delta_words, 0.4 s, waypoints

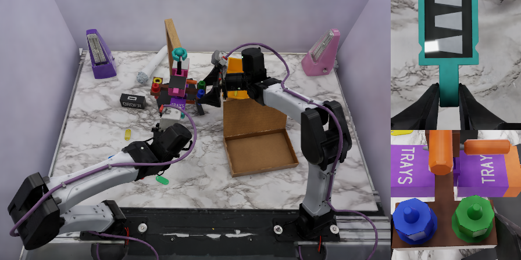R 33 766 594, -97 22 10, 11 4 99, 70. L -75 810 422, 5 60 80, 99 5 -9, 14. Camera 936, 1 87 50, 100 -1 0

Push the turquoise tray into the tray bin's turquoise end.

R right 0 tipaway 0 close 13 L right 8 up 10 away 4 tipaway 1 cw 1 tipright 2 close 13
